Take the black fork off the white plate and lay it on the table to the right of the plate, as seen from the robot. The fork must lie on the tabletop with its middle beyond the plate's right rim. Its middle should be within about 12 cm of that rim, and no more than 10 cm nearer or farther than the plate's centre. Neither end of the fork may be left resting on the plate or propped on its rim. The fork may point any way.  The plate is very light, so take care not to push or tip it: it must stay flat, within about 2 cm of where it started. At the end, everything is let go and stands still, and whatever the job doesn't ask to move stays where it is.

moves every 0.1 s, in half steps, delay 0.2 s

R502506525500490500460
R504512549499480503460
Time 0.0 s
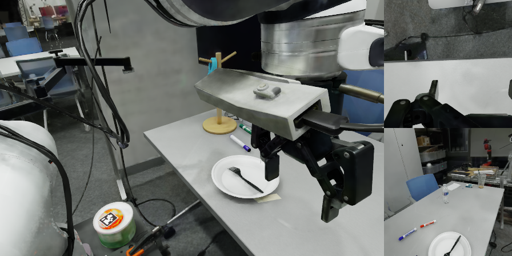C529 R532563311507600493453510588089e411474291

R505520576499470503460
R509526594499464503464
R512530602499462503473
R510522577499472503482
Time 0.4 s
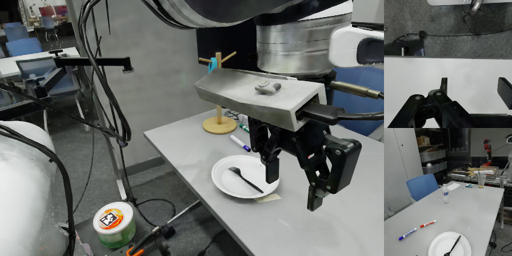C529 R532565317507599492446510583062e414473290

R511522574500472504492
R512522578502468504500
R515522589502464504500
R514516572501472502500
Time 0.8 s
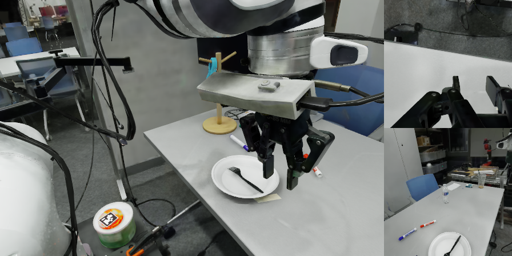C529 R532569329506599491434511574039e419471291

R516520576499472503500
R516522580500468504500
R517526593500464504500
R515520574502472504500
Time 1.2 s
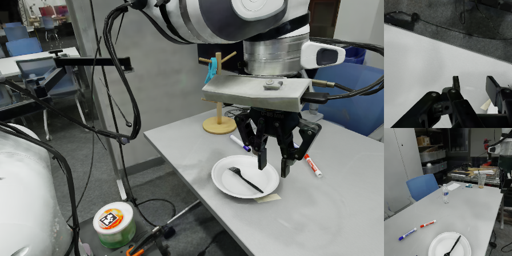C529 R532572338507599491425511565039e425470293

R516524576502472504500
R516528580500470504500
R516530591500464504500
R513524575500472504500
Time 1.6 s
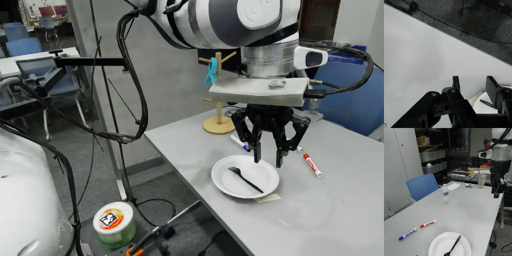C529 R533576350507599492415510551039e432468298

R515528579500472504500
R516532580502470504500
R516536591502466504500
R513530575502472504500
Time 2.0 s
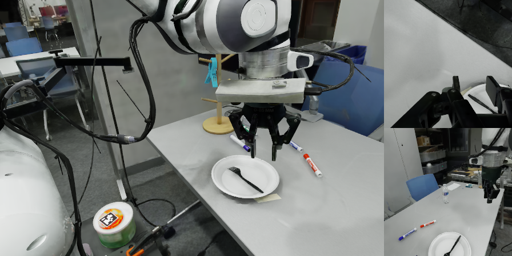C529 R534581360506599491408509538039e439467303

R514534577500472504500
R515536579500468504500
R515542589500464504500
R512534573502472504500
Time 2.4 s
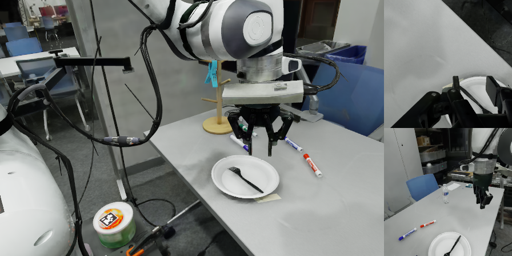C529 R535586371506599491403508525039e446468310

R513540575500472504500
R514544577500470504500
R515550585500466504500
R513540571502474504500
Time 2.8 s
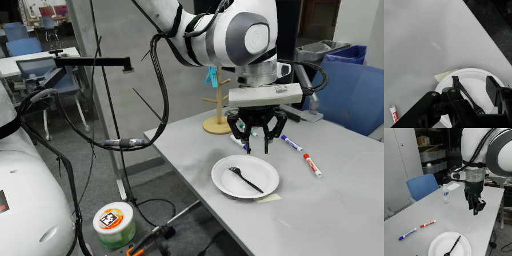C529 R535591380506599491401507510039e452469317

R513546571502472504500
R514552572500468504500
R513560579500464504500
R511548565500472504500
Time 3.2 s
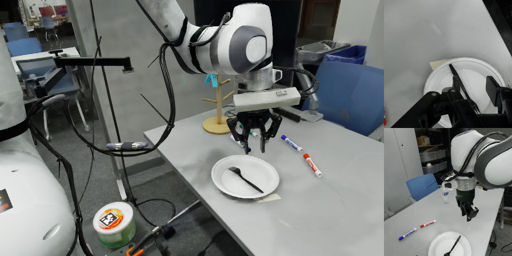C529 R536598390506599491400506496039e459472324

R512556562500472504500
R515564559502470504500
R516570561502466504500
R514558551501472502500
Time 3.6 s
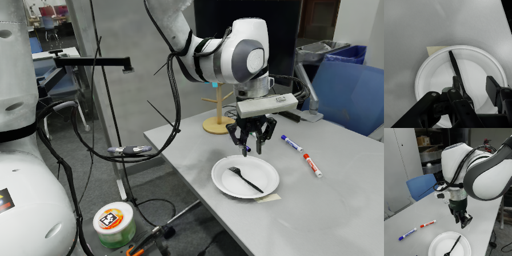C529 R536606398505599491402503481039e465476331

R512556543499474503500
R513550534500476500500
R513546529500478500500
R512540523500480500500
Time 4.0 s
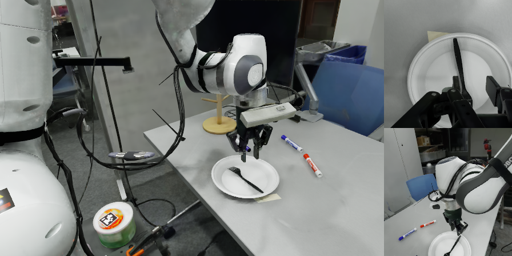C529 R537615404504600491405501469039e470480337

R511534521499482498500
R512526517499482498500
R510522513499484498500
R509520511500484500500
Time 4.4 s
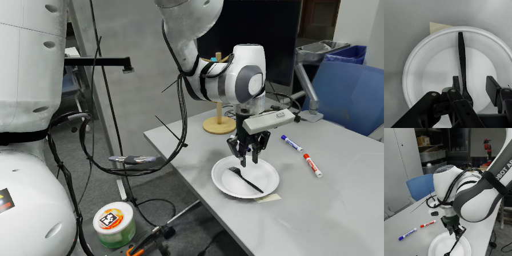C529 R537621406504600491408500461039e473483341

R511520510500484500500
R511520510502482499500
R510516509502484499500
R510510507501488497500
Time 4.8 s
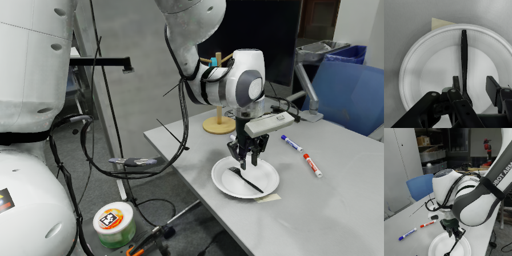C529 R537625407504599491410499456039e475485342

R511504506501492497500
R511500506
R510500507
R510500507
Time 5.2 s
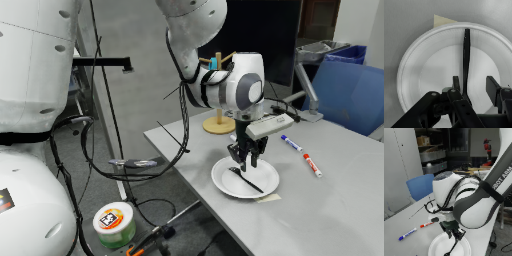C529 R537626407504599491412499452039e476486343

R509500505
R505502502
R504502500
hold
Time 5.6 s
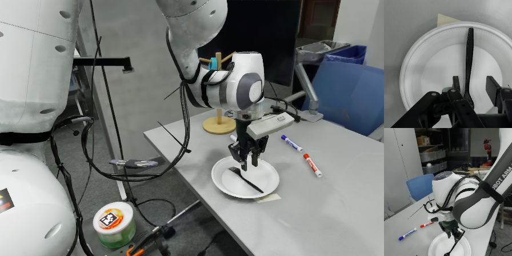C529 R538626408505599491413500451039e476486343

hold
hold
hold
R496518500498502501500
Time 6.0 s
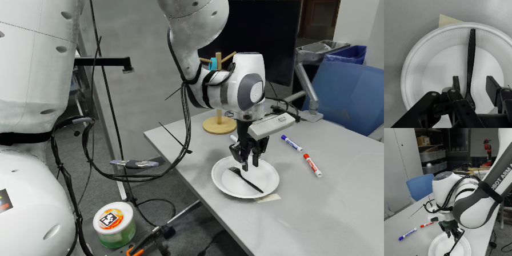C529 R538626408505599491413500450039e477487343

R493536499497504499500
R493552499497506499500
R494558501497508499500
R496554500497510497500
R499540503497508497500
R501530502497508497500
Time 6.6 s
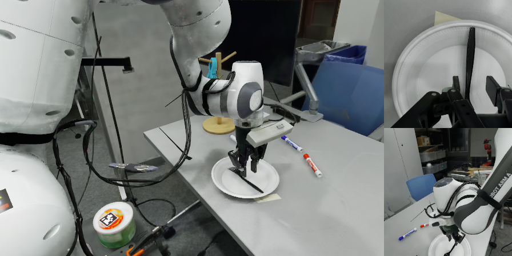C529 R537633408505599491413499450039e478489345

R503522503496508495500
R503520503496508495500
R503520501498508495500
R501514502498508495500
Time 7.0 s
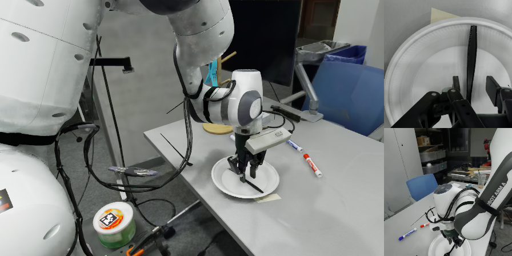C529 R537638408504599490413499451039e481492348

R502514499498508496500
R502514499498506496500
R503510501498506496500
R502508499498506496500
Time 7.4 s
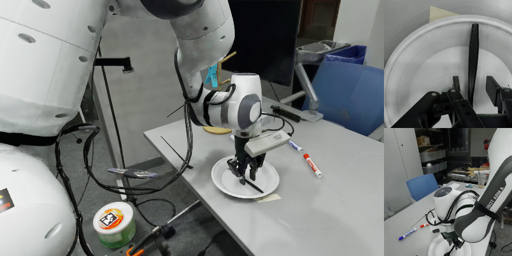C529 R537641408504599490412499452039e481493349

R502504499497506497500
R502502499497506497500
R502500499498506496500
R501500497497506497500
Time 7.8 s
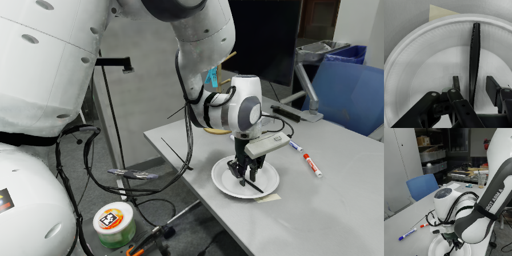C529 R537642408504599490412499452039e482494349

R499498498497506497500
hold
hold
hold
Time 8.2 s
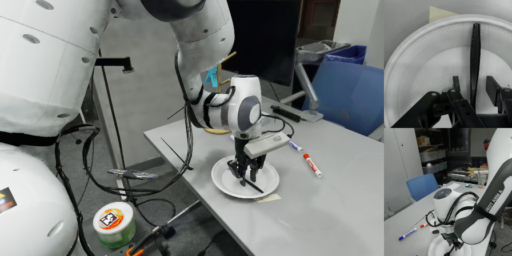C529 R537642408505599489411500454039e481494350

hold
R500500496
hold
hold
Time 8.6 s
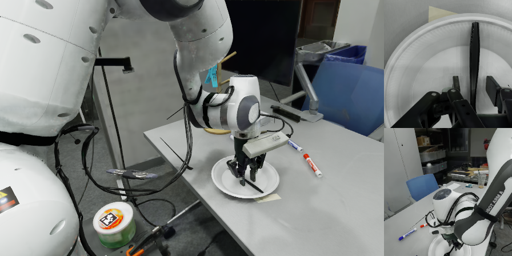C529 R537642408506599489411500455039e481494351

hold
hold
R500500500500498500461
R500500500500498500461
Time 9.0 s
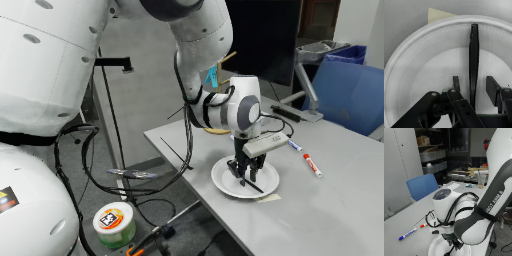C529 R537642408506599488411500455039e481494351

R500500500502500499464
R500500500502500499473
R498500501502500499482
R498500501502500499491
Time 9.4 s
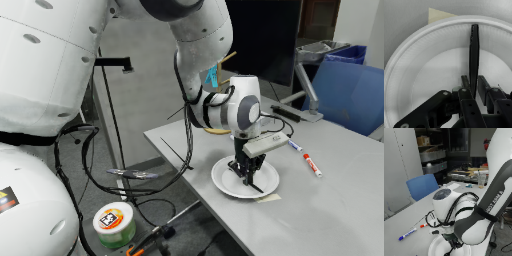C529 R537642408506599488411500454014e481494351

R498500501502500499491
R498500501502500499491
hold
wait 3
R500468496500506500491
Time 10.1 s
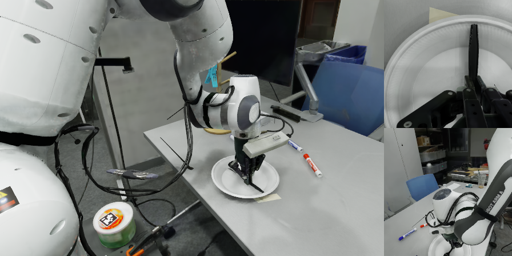C529 R537642408506599488411500454009e481494351

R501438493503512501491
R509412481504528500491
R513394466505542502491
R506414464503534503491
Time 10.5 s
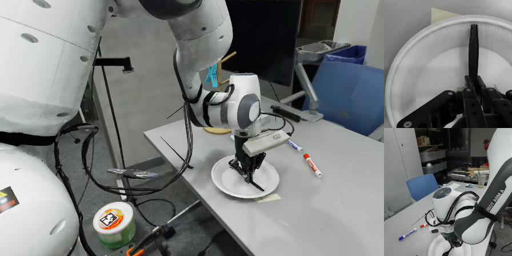C529 R538639409507599490410502457009e480493349

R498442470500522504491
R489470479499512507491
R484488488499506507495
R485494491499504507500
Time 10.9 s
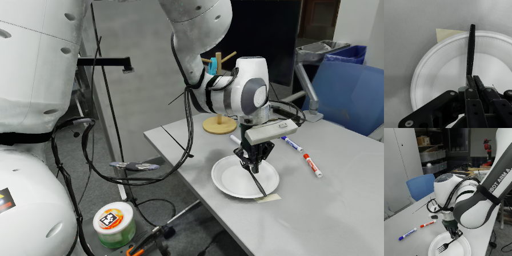C529 R542628406507599491405504470003e477487344

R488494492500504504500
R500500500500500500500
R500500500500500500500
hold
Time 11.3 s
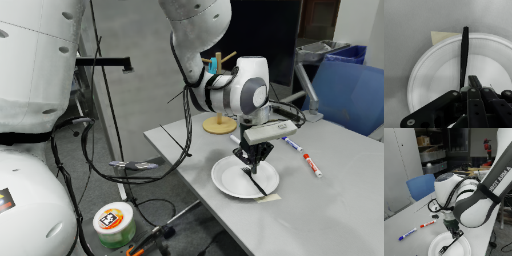C529 R541628405505599490404502472000e477487344

hold
R507508501498502501540
R514516503496504500540
R517534504494506501537
R520546506492506501528
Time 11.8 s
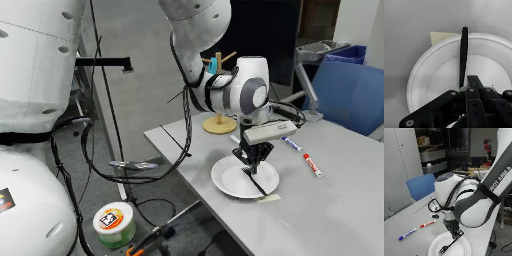C529 R540628404505599490404502473007e477487344

R522554510491506500519
R521546513493504499510
R519542513493502499500
R517536514495500498500
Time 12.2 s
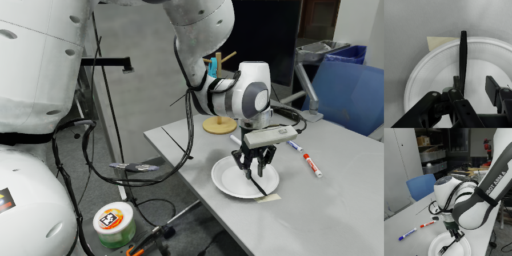C529 R541632403503599488403500476039e479489346

R518532512
R518532512
R517528510
R518528512
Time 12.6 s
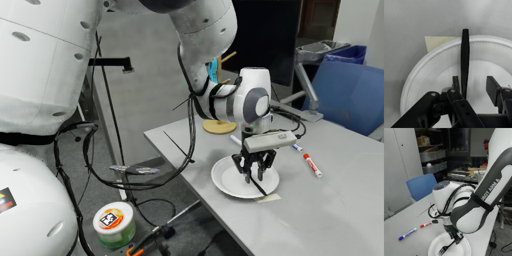C529 R541636403502599486403499477040e480492348

R518530512
R518526512
R519522513
R519518513498498495500
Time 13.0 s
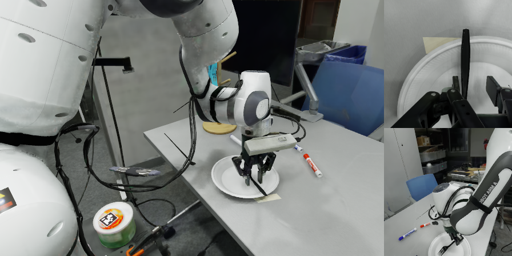C529 R541639403502599485403498477040e481493349

R519516513498498495500
R517514514498498495500
R516514512
R516512511
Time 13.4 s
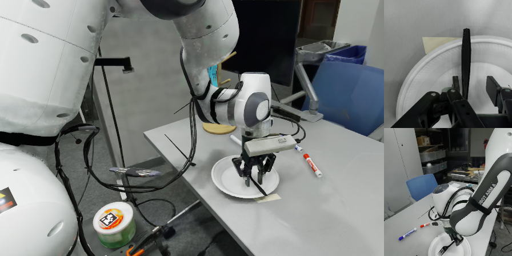C529 R541640403502599485403498478040e482494350

R512510508
R508506503
R504502500
hold
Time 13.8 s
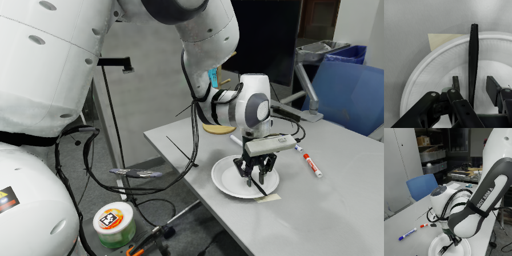C529 R543641405504599484403500477040e482496351

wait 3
R497498499
R497498499
R497498499
R497498499
R497498499
R497498499
R497498499
R497498499
R497498499
R497498499
R497498499
R497498499
R497498499500500500460
R497498499500500500460
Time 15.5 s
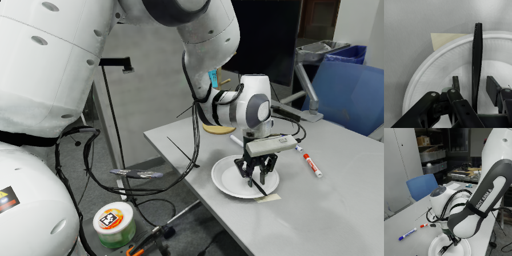C529 R543642405504599484403500477040e482496352

R497498499500500500464
R497498499500500500473
R497498499500500500482
R497498499500500500491
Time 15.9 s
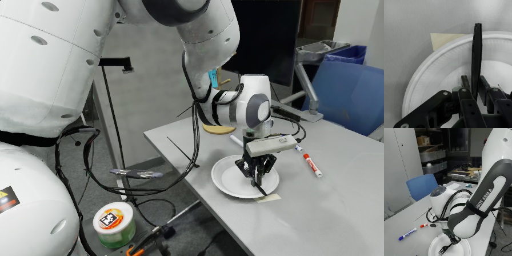C529 R543642405504599484403500477014e482496351

R500500500502500499491
R500500500502500499491
hold
hold
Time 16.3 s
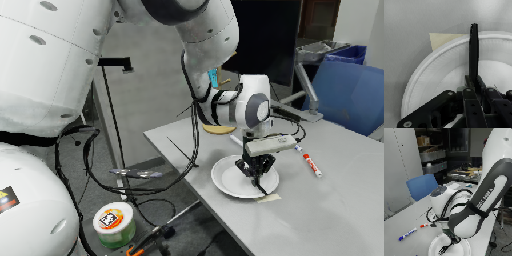C529 R543641405504599484403500477009e482496351

hold
hold
R503470497500508500491
R504440494502514499491
R510414483504528500491
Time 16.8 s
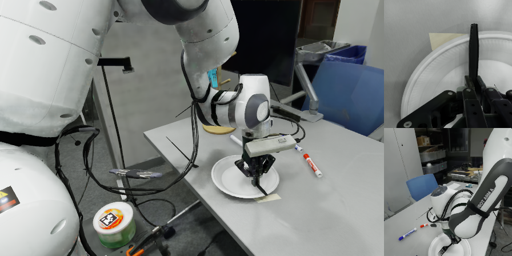C529 R543641405504599485403501477009e482495351

R511400469505540502491
R506424469503534503491
R498454475502522504491
R489484485501512506491
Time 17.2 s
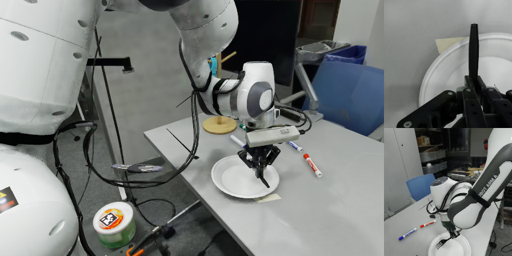C529 R546631404505599487401504489009e479491347

R486502493501506506491
R488506497499504507491
R491504500500504504491
R496502502
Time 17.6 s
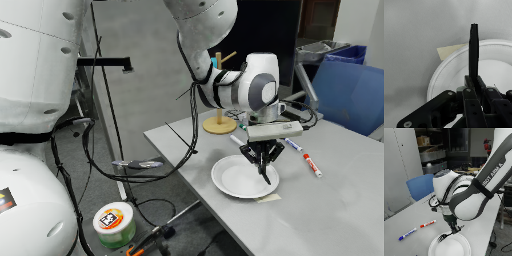C529 R546626402504599488400504495009e478487344

hold
hold
hold
hold
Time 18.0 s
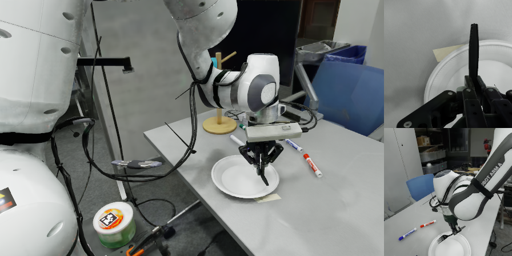C529 R545627401502599488400502497009e478487344

R503500503
R503500503
R503500503
hold
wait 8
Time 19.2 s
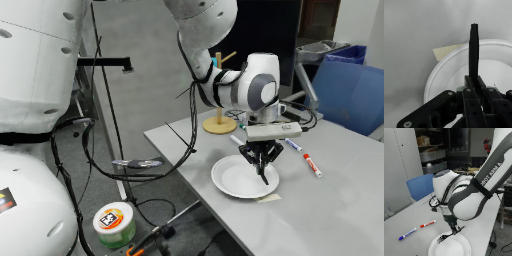C529 R545627402502599487400502497009e478488344

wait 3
R509498485503510501491
R518496470504522500491
R528498450506536499491
R535500436508548499491
R539508429509554496491
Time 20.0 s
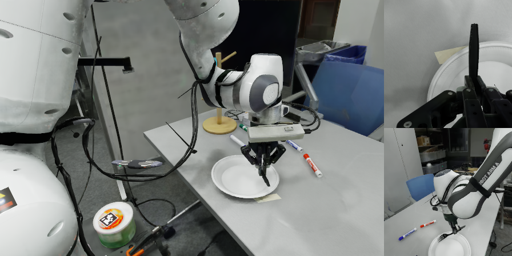C529 R547627400501599488400501501009e478488344

R537514425511558495491
R531522427513560494491
R529530431513560494491
R524542441511558495491
